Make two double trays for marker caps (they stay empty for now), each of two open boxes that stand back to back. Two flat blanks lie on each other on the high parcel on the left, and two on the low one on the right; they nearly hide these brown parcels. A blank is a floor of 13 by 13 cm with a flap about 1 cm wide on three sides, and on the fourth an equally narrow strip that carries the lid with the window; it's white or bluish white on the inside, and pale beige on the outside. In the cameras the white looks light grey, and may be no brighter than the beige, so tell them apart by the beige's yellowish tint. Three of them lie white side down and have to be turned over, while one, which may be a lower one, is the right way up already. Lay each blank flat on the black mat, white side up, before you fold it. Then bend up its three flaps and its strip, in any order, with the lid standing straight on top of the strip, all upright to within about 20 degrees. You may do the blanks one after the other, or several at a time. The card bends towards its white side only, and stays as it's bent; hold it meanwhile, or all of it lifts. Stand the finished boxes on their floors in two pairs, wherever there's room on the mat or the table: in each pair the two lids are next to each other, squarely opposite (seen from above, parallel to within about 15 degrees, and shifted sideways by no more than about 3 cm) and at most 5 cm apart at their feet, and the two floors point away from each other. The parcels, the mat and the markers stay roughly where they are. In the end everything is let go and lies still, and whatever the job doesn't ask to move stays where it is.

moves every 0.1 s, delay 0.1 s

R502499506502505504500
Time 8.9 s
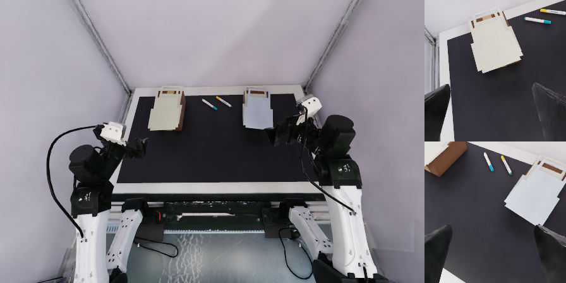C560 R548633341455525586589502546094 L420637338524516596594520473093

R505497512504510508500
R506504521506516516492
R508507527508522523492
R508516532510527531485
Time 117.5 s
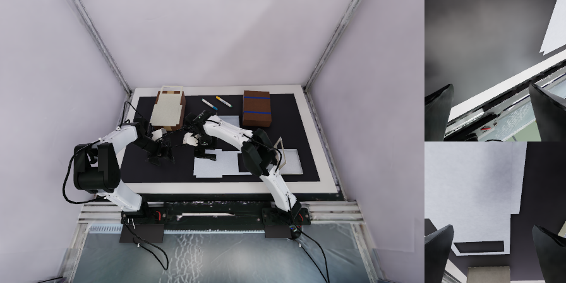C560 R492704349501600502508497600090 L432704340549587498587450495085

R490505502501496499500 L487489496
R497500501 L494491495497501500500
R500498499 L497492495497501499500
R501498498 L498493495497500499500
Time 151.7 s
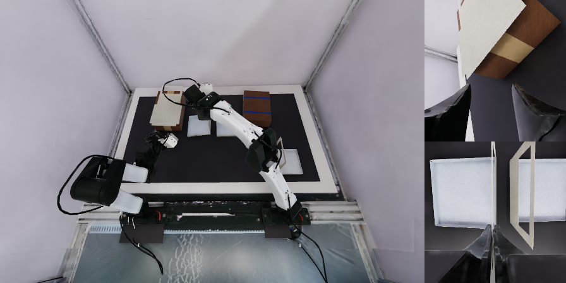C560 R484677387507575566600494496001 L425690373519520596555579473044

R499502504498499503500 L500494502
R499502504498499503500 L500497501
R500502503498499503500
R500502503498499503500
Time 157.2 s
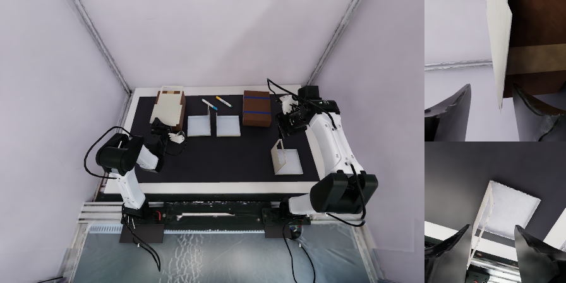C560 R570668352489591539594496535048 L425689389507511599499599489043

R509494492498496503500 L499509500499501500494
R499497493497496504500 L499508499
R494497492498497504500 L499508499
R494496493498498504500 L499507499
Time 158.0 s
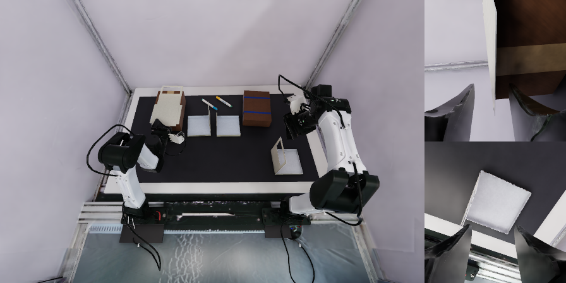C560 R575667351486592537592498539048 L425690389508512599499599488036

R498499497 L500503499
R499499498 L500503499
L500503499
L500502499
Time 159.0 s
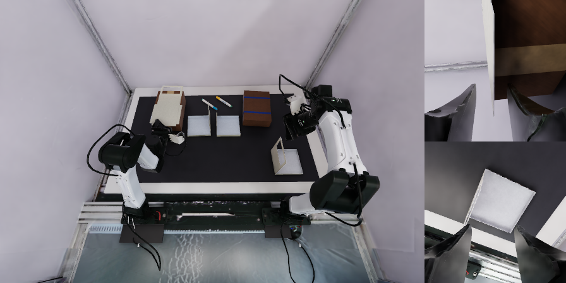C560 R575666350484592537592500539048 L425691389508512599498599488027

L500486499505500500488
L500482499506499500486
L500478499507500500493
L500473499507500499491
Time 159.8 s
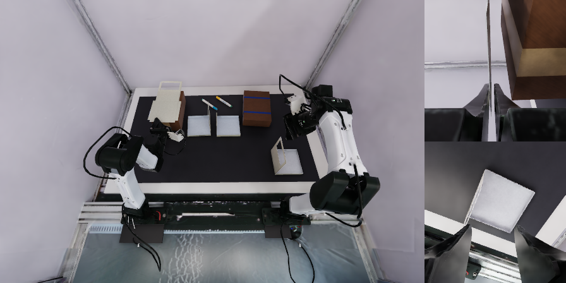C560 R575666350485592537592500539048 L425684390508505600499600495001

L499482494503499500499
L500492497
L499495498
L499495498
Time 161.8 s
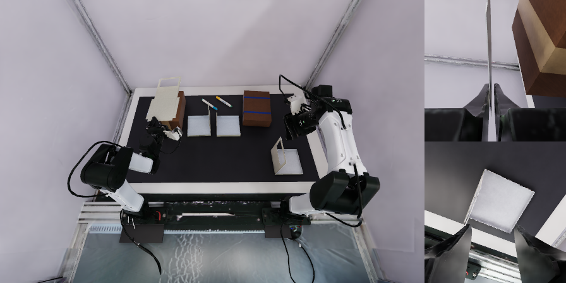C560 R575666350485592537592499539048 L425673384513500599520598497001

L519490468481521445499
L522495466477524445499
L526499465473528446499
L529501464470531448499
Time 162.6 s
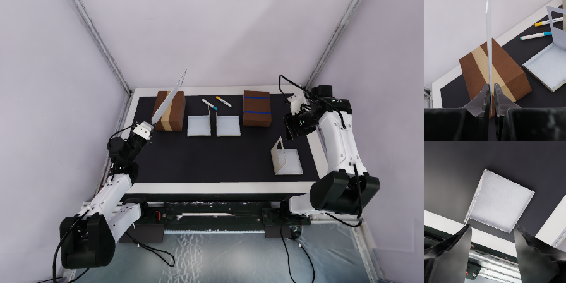C560 R575666350485592537592499539048 L429657365549496587582537456001

L523478466473531455499
L523485466470530458499
L526493468465529464499
L526502470461529469499
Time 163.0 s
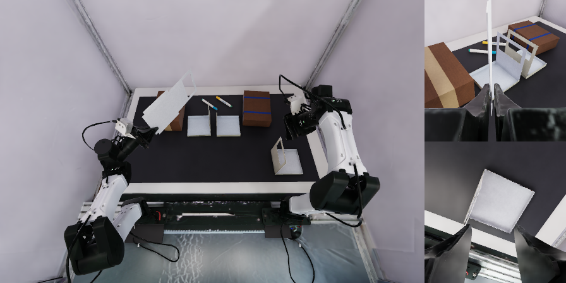C560 R575666350485592537592499539048 L433654357566491575574489434001

L528508471457530475499
L529514472454530478499
L529515472453530481499
L531515472452531481499
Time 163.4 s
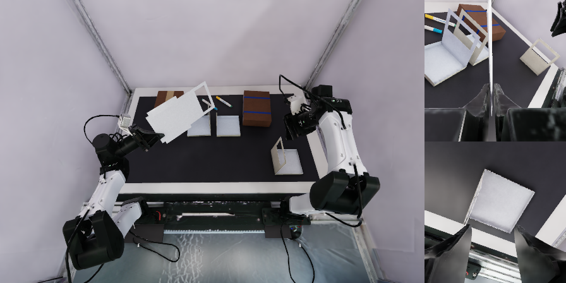C560 R575666350485592537592499539048 L441656350581498558549449429001

L532514473453531482499
L530513474455531483499
L529518478459527486499
L527522482464524488499
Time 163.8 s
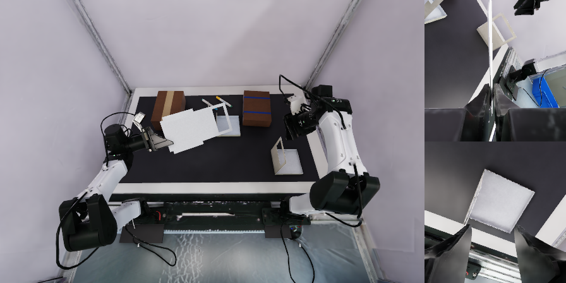C560 R575666350485592537592499539048 L451663344594504533522418448001

L527531487469519493499
L526539491475516496499
L525547494480513500499
L524552496483510502499
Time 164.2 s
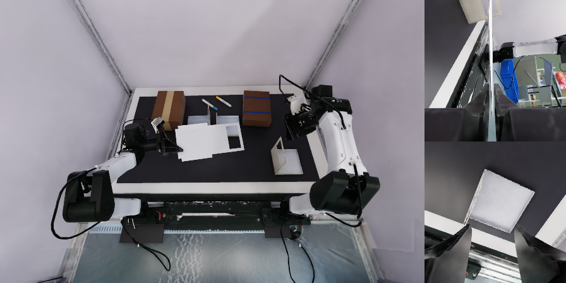C560 R575666350485592537592499539048 L460674340599506514510404473001

L523554498484509504499
L523555499486508504499
L521550499488507504499
L519542502490506503499
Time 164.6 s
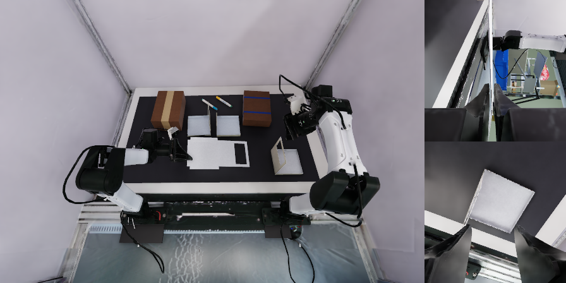C560 R575666350485592537592499539048 L468692337599512502512401493001

L513529503494504503499
L508521504495503502499
L503519503497501505514
R501500500 L500522501497501509511
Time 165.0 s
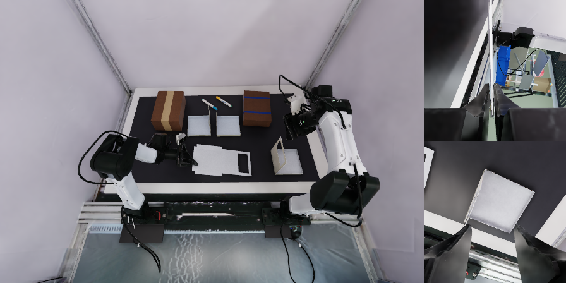C560 R575666350485592537592499539048 L472702336599517496517401501002

R496501500499498499500 L498527499497501516517
R491502499498496497500 L496532497495501521507
R477505499497491494508 L495532496495501526506
R464507498495486492508 L493530494494501529500
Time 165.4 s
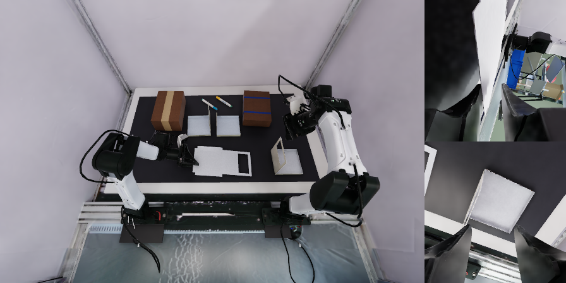C560 R574666350485592537592499540048 L472707337596528497528404499018

R446510497493479490513 L494521495496501529507
R436513496492475488508 L496512497498501528506
R428513496492471487513 L495502499499502521506
R426509497493470486508 L493500499499502516500
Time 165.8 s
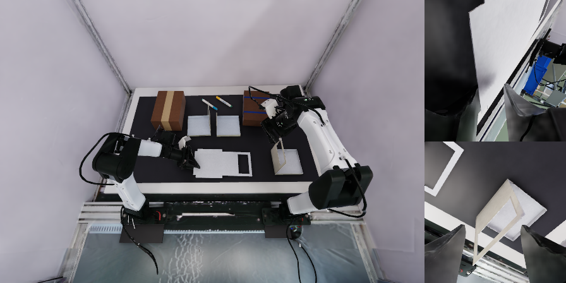C560 R558670349485595529580494559062 L471714336585552495552415501024

R426507501495470487512 L483501495497502517506
R427509502496471488507 L475501491496503520505
R430518502496473489511 L461497488496504523515
R433525502496474489506 L451493487496506523512
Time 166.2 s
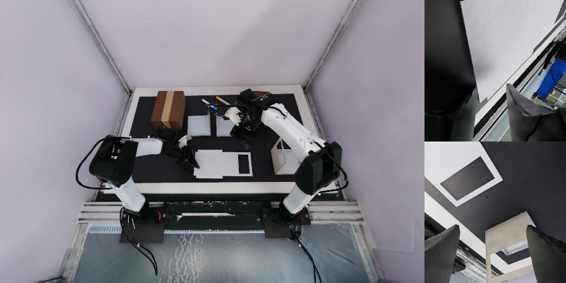C560 R529676349488598516551493586076 L468713335574567494567426497032

R437534502497475490508 L438487489496506521524
R440539502497476490500 L431482489496506518516
R444543500497477491507 L428478491496505516527
R444543502498478492500 L428475492497505514517
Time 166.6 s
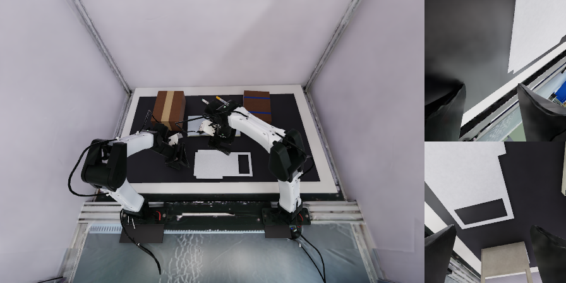C560 R508690348495600506528495596085 L452710337560580494580440495059

R450537503499480493505 L435476494497503512524
R456530504499483494500 L443477496497502510513
R468519504500487496500 L460482497498501506513
R479510503500491497500 L473484499498500503505
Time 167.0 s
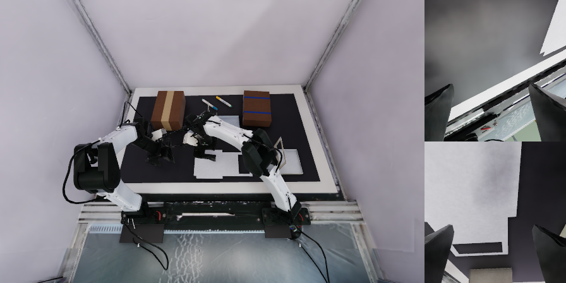C560 R491705349500600503510497599090 L432704340550587497587450495085

R493500500500494497500 L486489497
R499495500500496498500 L494490496
R502493499500496498500 L498492495497501499500
R503493498500497498500 L499492495497500499500
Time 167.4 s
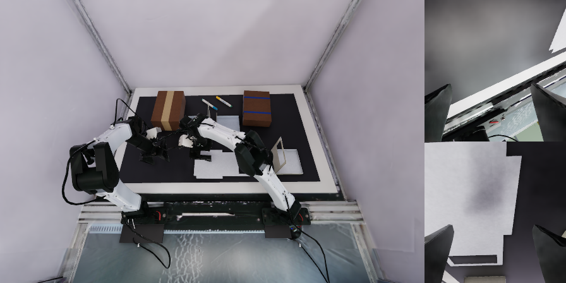C560 R487708350500600503506497600090 L428703341547588498588453494088

R503493498500497498500 L499492495497500499500
R503493498500497498500 L499492496497500499500
R502493499500497498500 L500493496
R501494499 L500495497
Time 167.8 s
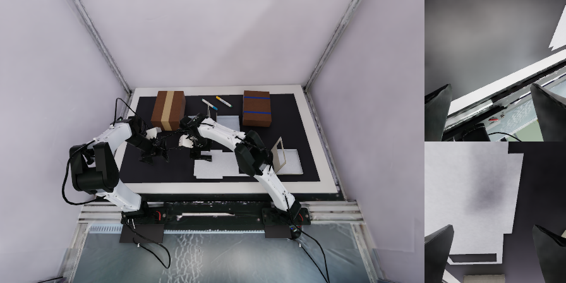C560 R488707350501600503505497600090 L427702340547588497588453494088

R499495500 L500498497
hold
hold
hold
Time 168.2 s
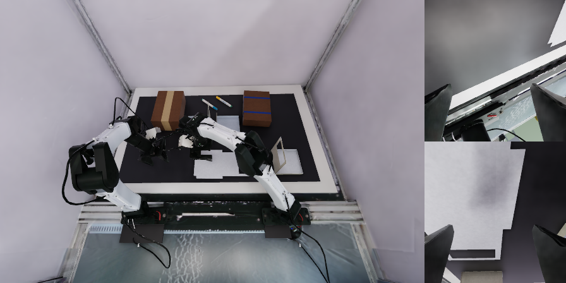C560 R488706350502600503503497600090 L427701339547588495588453496088

L501500502
hold
hold
hold
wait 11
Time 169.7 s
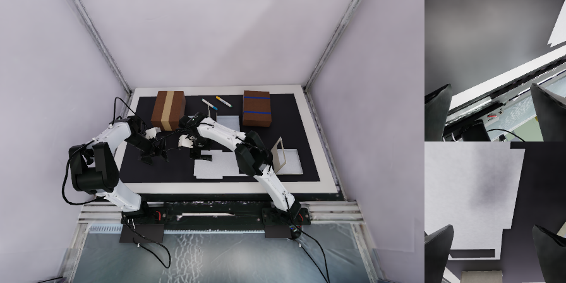C560 R488705350502600503503497600090 L427701339547588496588452495088

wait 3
R499503500501501501500
R498505501
R499510500
R500515499501501501500
R503518497
R504518496500502500500
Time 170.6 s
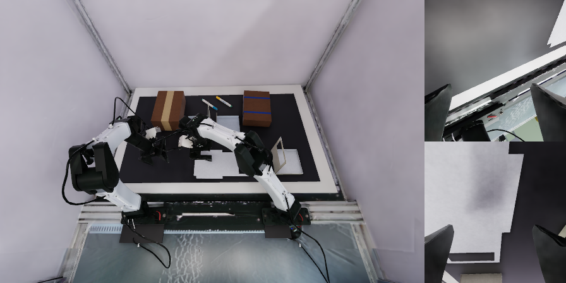C560 R487707350502600504503496600090 L427701339548588496588452495088

R501510498
R499504500
R499504500
R501506498500501501500
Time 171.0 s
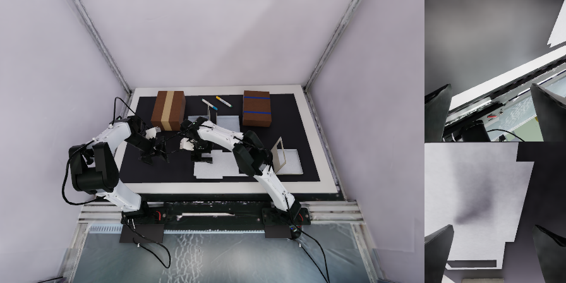C560 R488712349503600503503497600090 L427701339548588496588452495088

R501508498
R501509499500501500500
R502512498
R502510498
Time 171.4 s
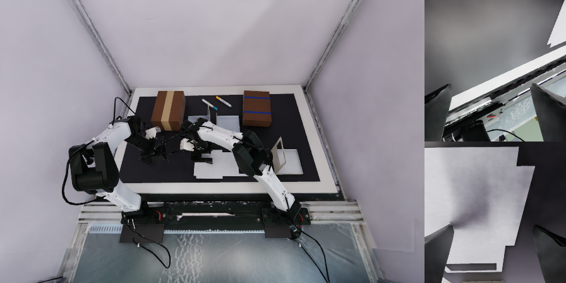C560 R488713349502600503503497600090 L427701339548588496588452495088

R502513498
R503514498
R503516498499501498500
R503516498
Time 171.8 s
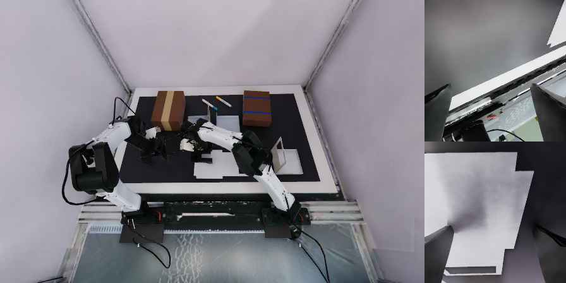C560 R488714349502600504504496600090 L427701339548588496588452495088

R503515498
R503515498
R503515498
R503515498
R503515498
R503515498
R503515498
R503515498
R504517493497501498487
R505519490494501497487
R505520490491501498490
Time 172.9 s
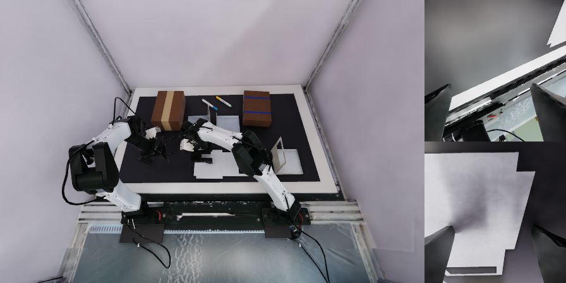C560 R488714349502600503504497600083 L427701339548588496588452495088

R504520491488501498500
R503519494492501498494
R501517495496501499494
R500517497501501500490
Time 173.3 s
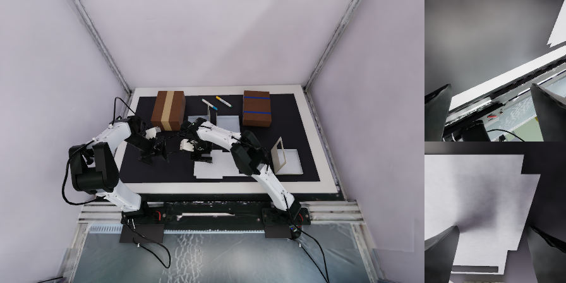C560 R488715349503600499504501600075 L427701339548588496588452495088

R500516501503501500493
R501514502508502500490
R501513503512502500494
R503512497510501499494
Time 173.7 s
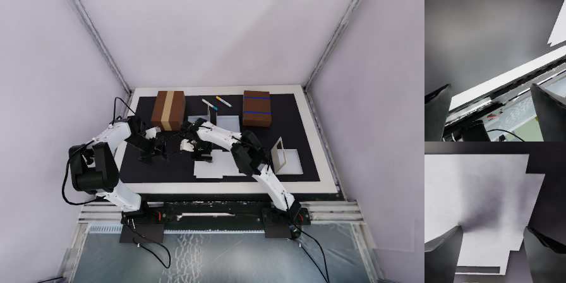C560 R488715348502600501504499600067 L427701339548588496588452495088

R506513491506500497500
R507515490497500497511
R508516491489500497511
R506519495487500498510
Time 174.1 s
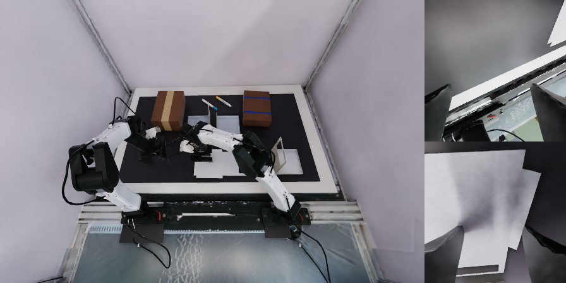C560 R488714349503599510504490599069 L427701339548588496588452495088

R502523498485501499500
R501527499491501500494
R499531501497501500494
R499533499503501500490
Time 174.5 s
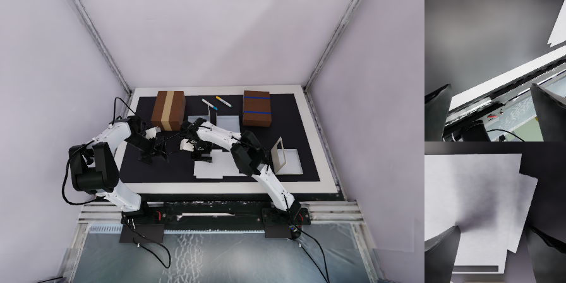C560 R488715349504600501505499600072 L427701339548588496588452495088

R499535498507501499494
R502534497508501499490
R503534496508501498492
R504534494506501497494
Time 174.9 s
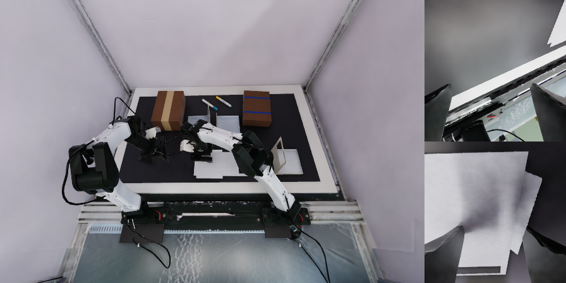C560 R488714348502600505505495600063 L427701339548588496588452495088

R505532493504501496500
R507529491502501496500
R507530491500501496500
R507530491499501497500
